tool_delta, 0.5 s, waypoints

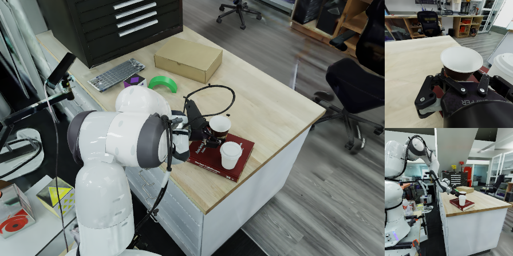R 120 928 789, 84 43 33, 36 0 -93, 87. Camera 1017, 0 75 66, 100 0 0

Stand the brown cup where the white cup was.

R500497504502501498501
